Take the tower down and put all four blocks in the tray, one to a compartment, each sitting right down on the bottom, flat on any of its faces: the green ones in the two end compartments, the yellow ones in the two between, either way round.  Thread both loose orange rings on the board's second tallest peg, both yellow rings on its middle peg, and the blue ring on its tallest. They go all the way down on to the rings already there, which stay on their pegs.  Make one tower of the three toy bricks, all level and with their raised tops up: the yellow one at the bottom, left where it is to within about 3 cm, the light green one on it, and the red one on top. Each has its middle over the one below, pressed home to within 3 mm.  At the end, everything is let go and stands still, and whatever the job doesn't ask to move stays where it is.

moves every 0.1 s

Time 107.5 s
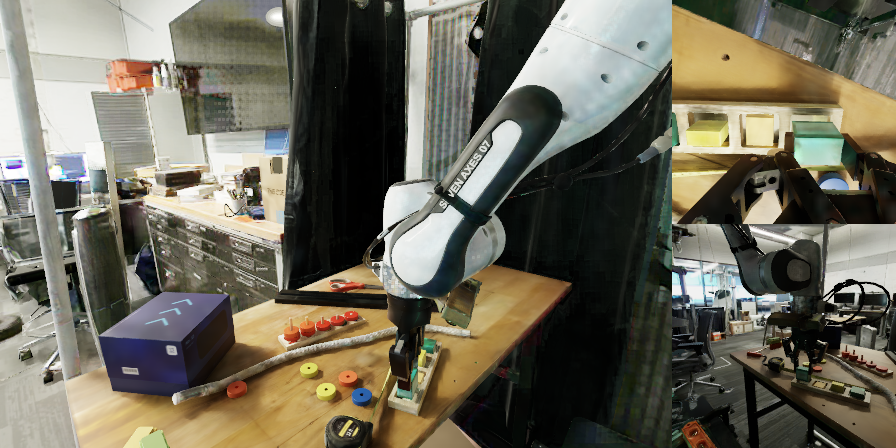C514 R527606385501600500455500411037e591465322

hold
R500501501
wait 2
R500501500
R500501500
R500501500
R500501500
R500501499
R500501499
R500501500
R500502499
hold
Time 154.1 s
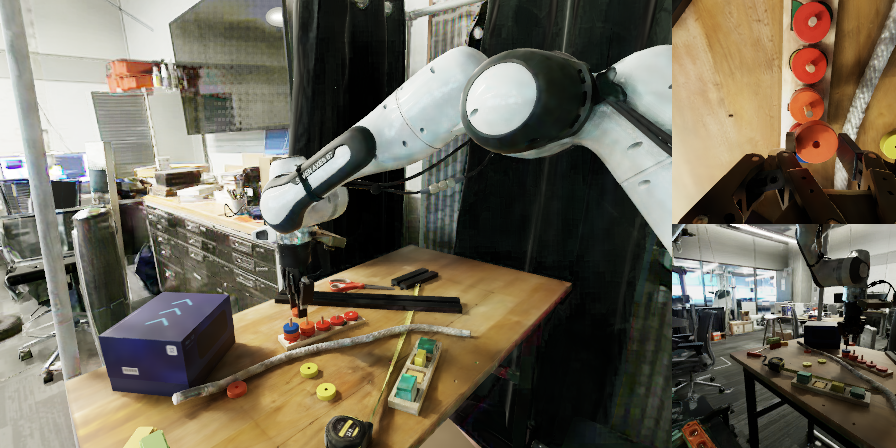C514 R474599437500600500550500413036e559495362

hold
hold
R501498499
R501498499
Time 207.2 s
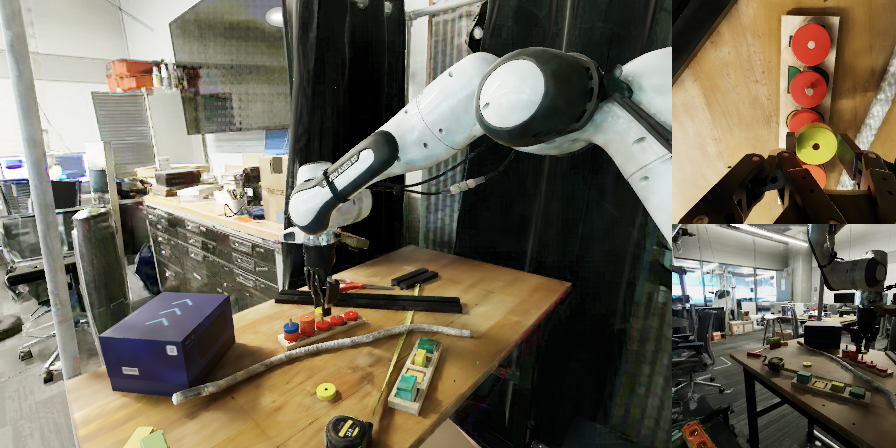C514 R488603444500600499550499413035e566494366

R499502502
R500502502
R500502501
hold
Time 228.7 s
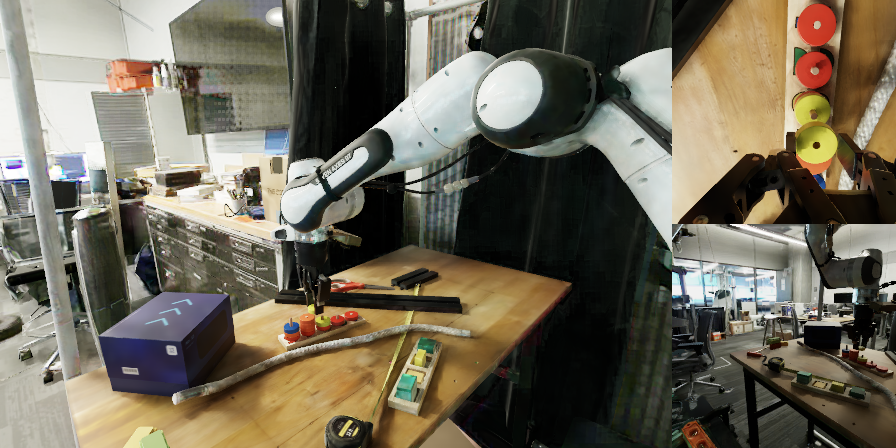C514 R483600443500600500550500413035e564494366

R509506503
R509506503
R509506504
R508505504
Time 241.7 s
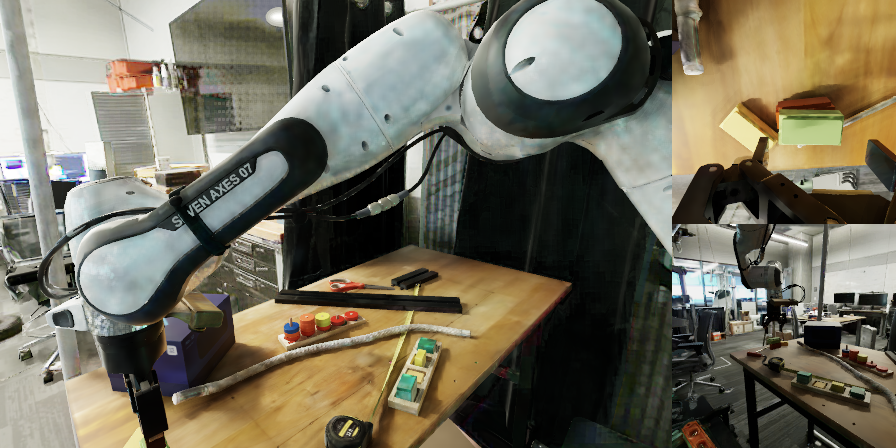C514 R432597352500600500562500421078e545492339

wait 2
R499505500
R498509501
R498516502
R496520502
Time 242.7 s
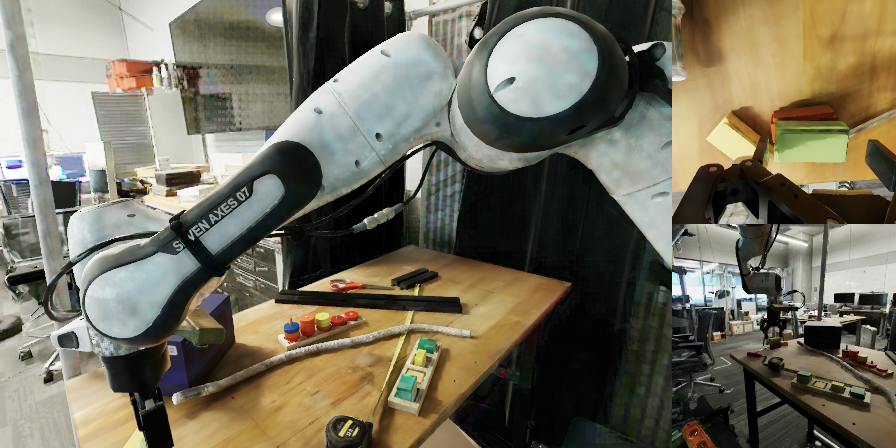C514 R433604351502600499562498422078e542495341

R493511503501500503500
R493511503501500503500
R493509503501500503500
R495507503501500503500
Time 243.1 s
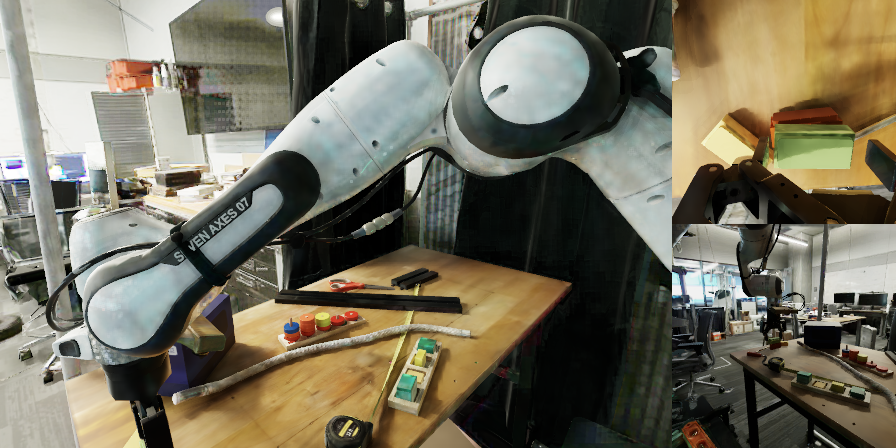C514 R433607351502600499563498422078e542496341

R497505502501500503500
R497503503501500503500
R497502503501500503500
R497502503501500503500
R497502503501500503500
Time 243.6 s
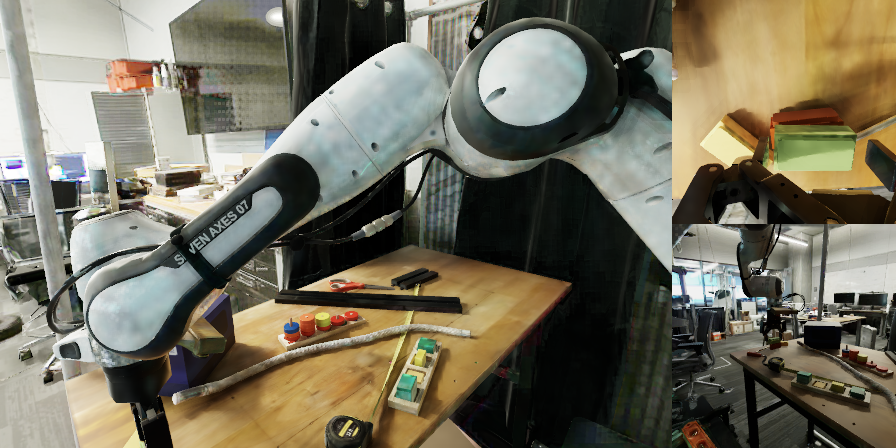C514 R432608351502600499563498422078e541497341

R497502503501500503500
R499502502
R500502501
hold
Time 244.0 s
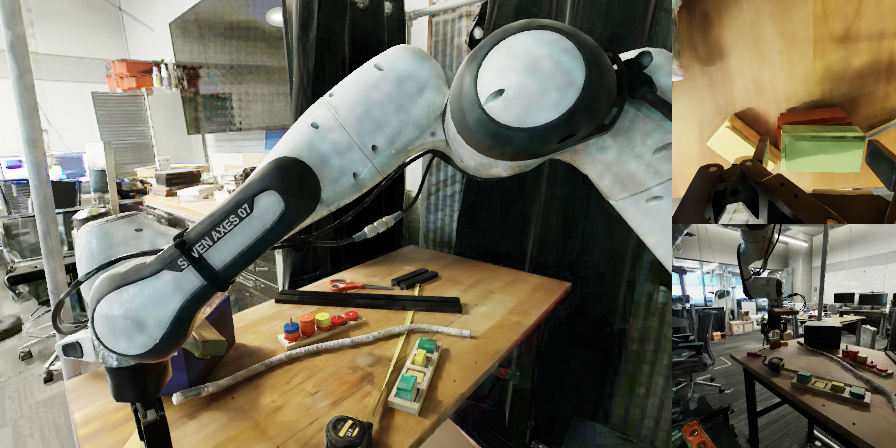C514 R432608352500600499562500422078e541497341

R501500499
R501498498
R501498498
R501497499
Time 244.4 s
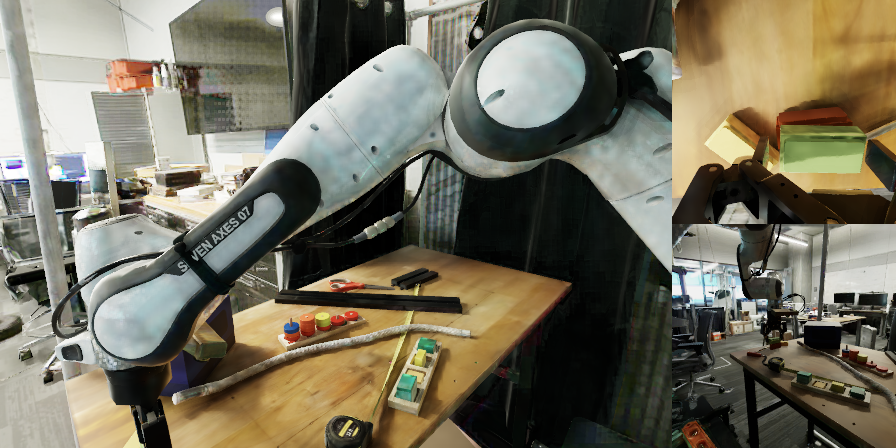C514 R431609352500600500563500422078e541497341

R502497500
R502497501
R502498501
R502499500
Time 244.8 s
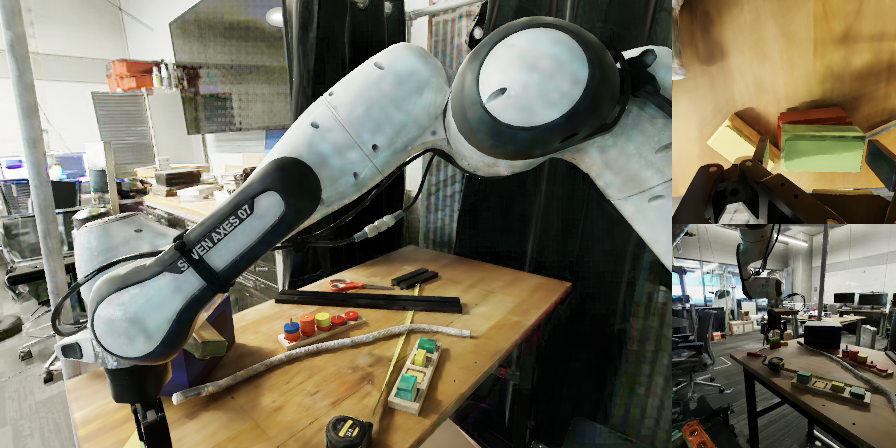C514 R432608352500600500563500422078e541496341

hold
hold
hold
hold
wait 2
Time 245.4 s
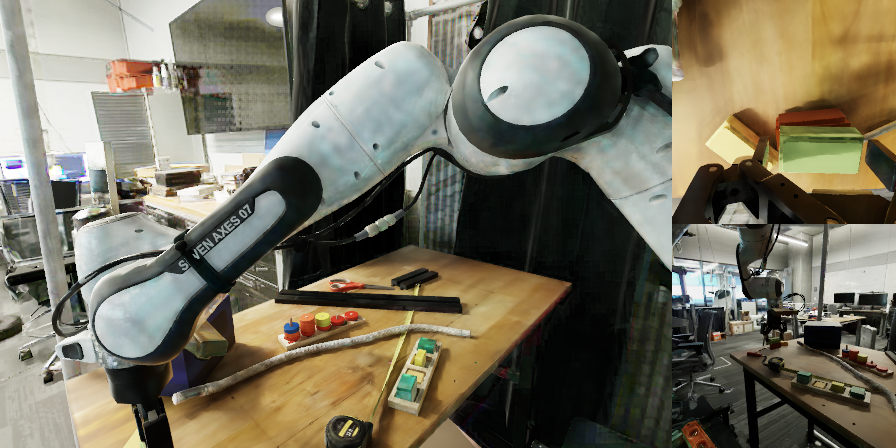C514 R432608352500600500563500422078e542496341

R500500499500500500460
R500500499500500500460
R500500499500500500460
R500500499500500500460
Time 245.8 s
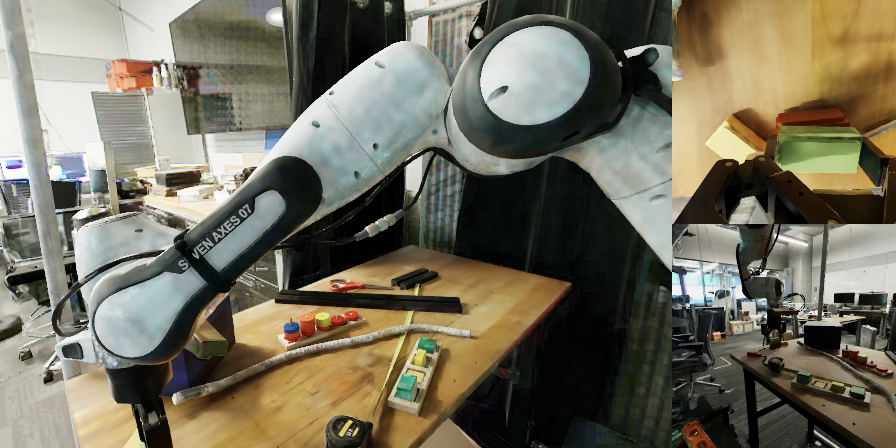C514 R432608352500600500563500422064e542496341

R500500500500500500460
R500500500500500500460
R500500500500500500460
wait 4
R501494499
R503488499
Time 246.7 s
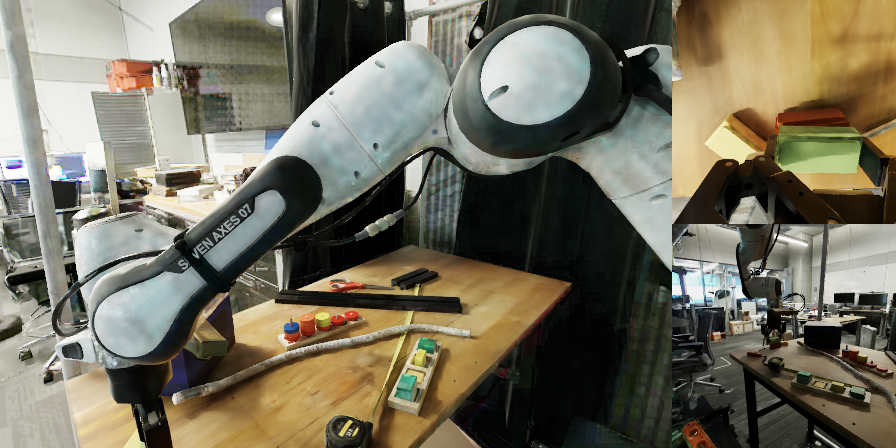C514 R432608352500600500563500422064e542496341

R493481504500506500490
R483476509500513500490
R478479512500519499490
R474484513500523498490
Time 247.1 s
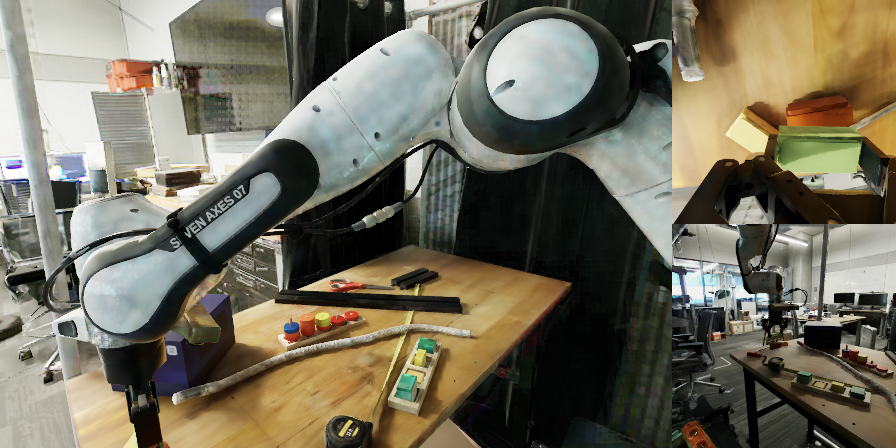C514 R429601354498600500554501416064e542495340

R475492511500526498490
R474500509499527498490
R475507509499527498490
R475509510499527497490
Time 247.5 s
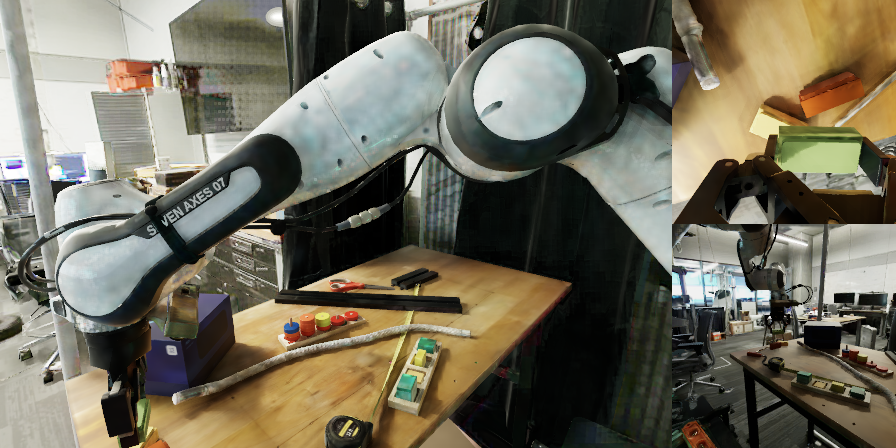C514 R423598356498600501533502406064e539498338

R475512511499527497490
R474512512499528498490
R475515512499523498490
R477517511499518498490
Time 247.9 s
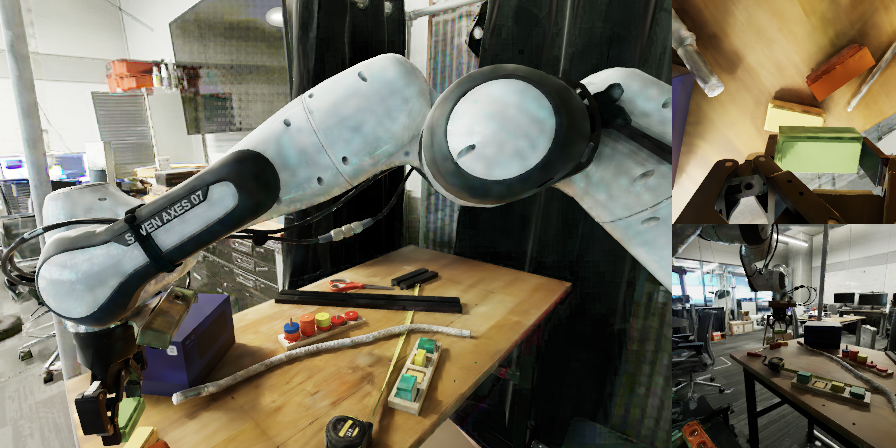C514 R418599358498600501513501401064e535503338

R479518510499514498490
R482518509499511498490
R485517509499509498490
R487515508499508498490
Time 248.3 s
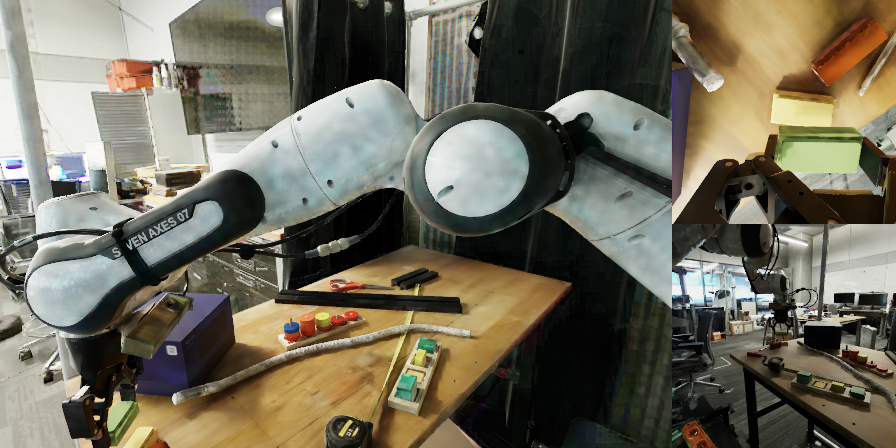C514 R413602360498600501504501400064e531510338

R488514508499508498490
R489513508500508498490
R490513508500508498490
R493512507500507497490
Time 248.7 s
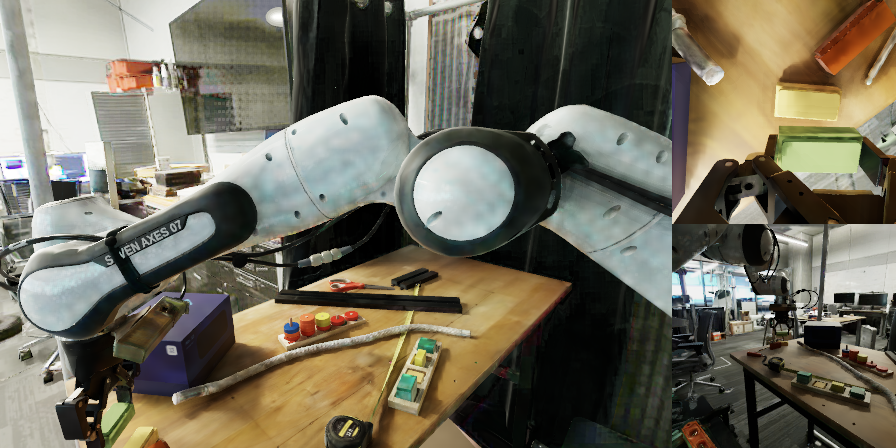C514 R411603361498600501501501400064e529514338

R496511506499506497490
R497510506499505498490
R498509506499505498490
R499508505500504498490
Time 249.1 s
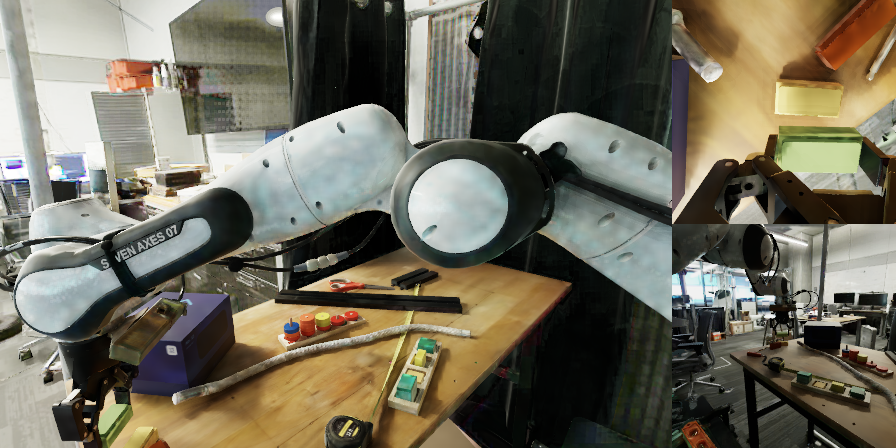C514 R410604361498600500499500400064e528517338

R500508505500504498490
R498506505500503499490
R497502505
R496498505
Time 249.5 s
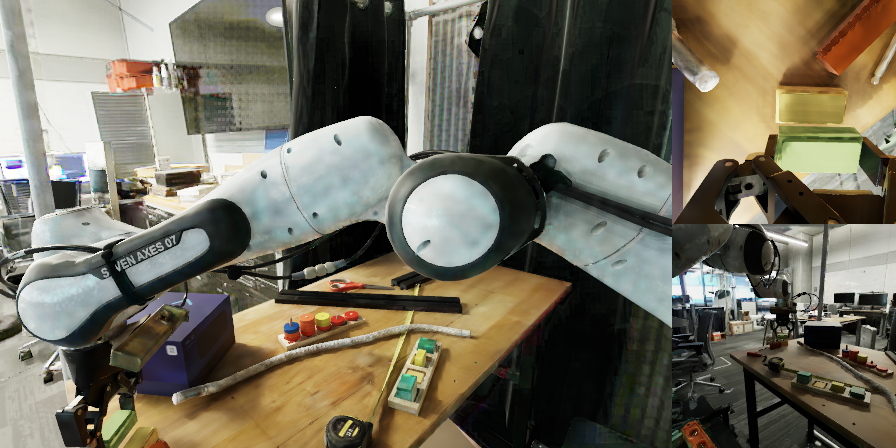C514 R410607361500600499497499400064e527519338

R497495503
R498495502
R500497501
hold
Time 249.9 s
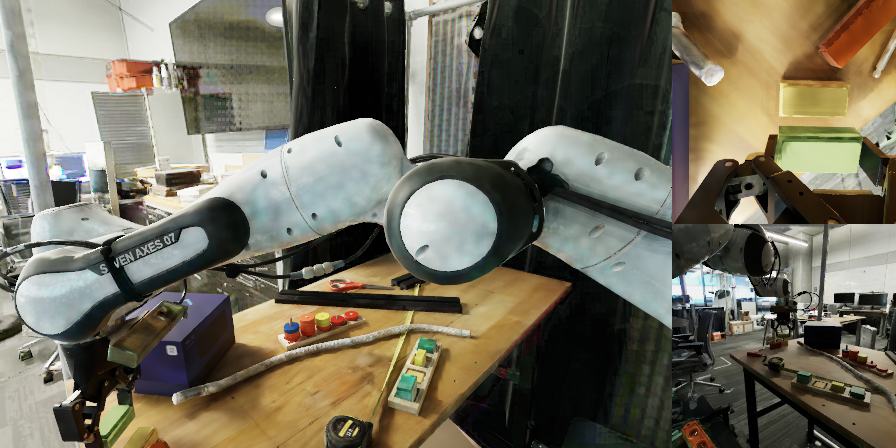C514 R409606362499600500496500400064e527520338

hold
R502501500
R502501499
R502501499
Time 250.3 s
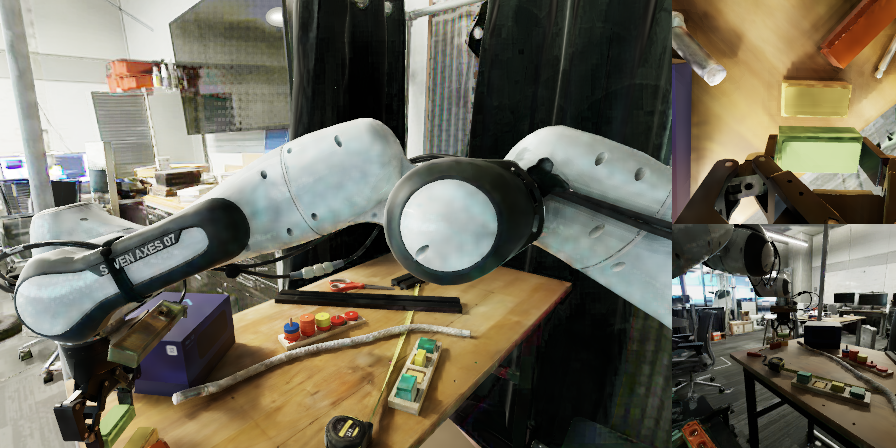C514 R409606362500600500496500400064e527520338

R502501499
R502501499
hold
hold
hold
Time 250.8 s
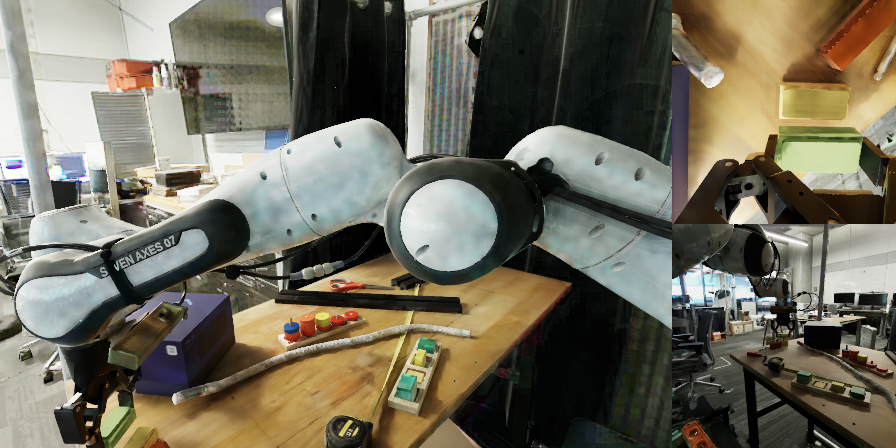C514 R410607362500600500497500400064e527520338

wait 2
R500498500
R504499500
R508500500
R511501500500501500490
R513501500
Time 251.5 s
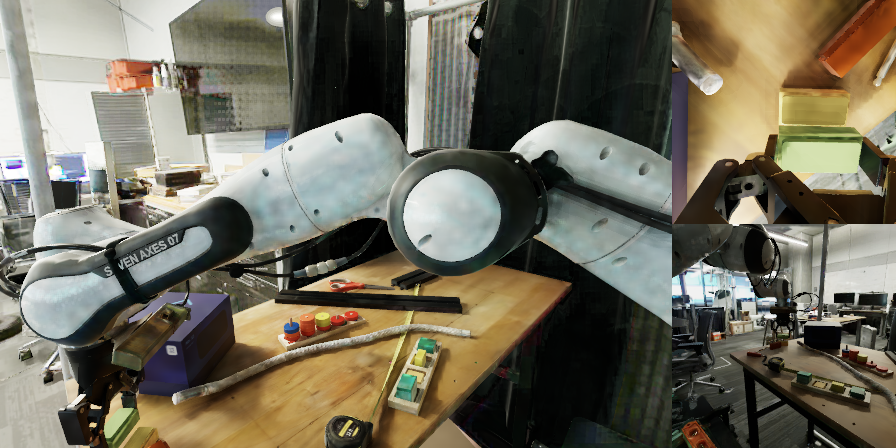C514 R412607362501600500496500400064e528518338

R514501500
R514501499
R515501499500500500490
R515501499
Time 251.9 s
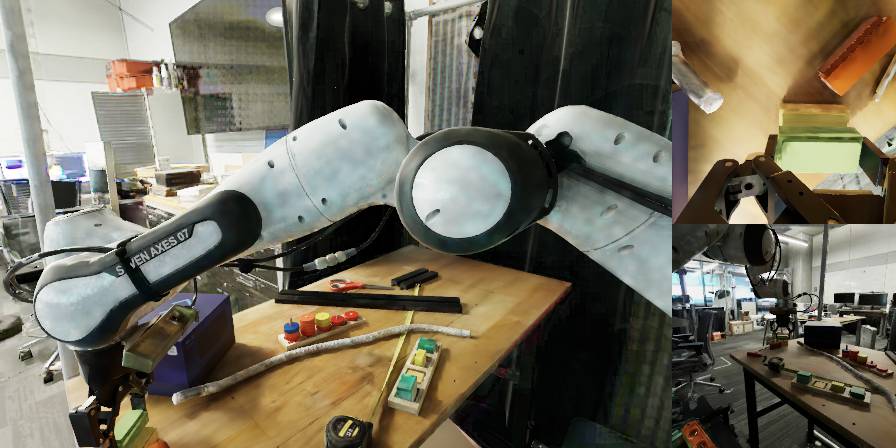C514 R415608362501600500496500400064e530514339

R511500499
R507499500
R503499500
hold
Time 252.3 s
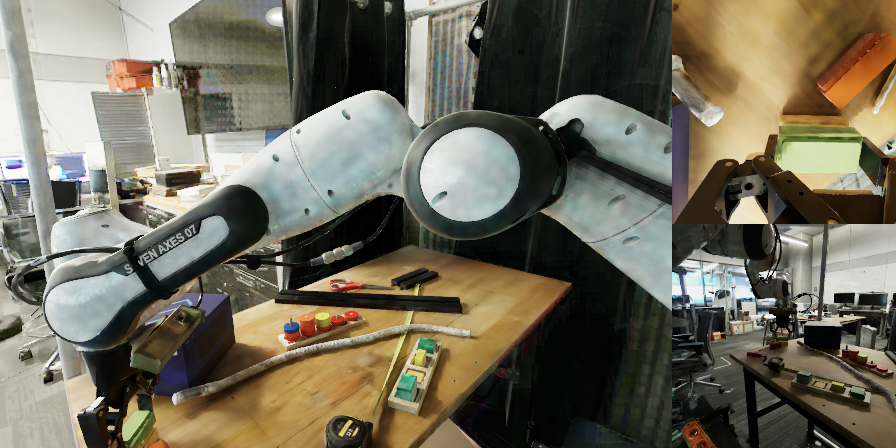C514 R418608362502600500496500400064e531511339

hold
R499500500
hold
R499501500
